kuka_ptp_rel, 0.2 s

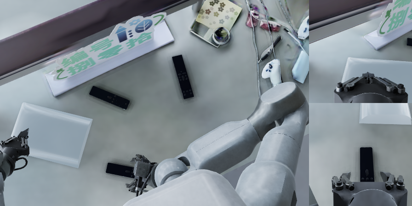R joints -21 46 -70 127 79 -36 52, 225 15 35, 26 37 -89, 82 -58 0, 75. L joints 64 -47 -23 -99 -18 40 31, 492 267 82, 59 -39 -71, -55 -84 0, 0. Camera 106 -24 1330, 23 -10 -97, -42 -91 0

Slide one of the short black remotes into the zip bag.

R: PTP_REL {A1 4.45, A2 0.35, A3 -5.08, A4 -0.41, A5 1.39, A6 3.71, A7 -0.28}
R: GRIP(57.5)
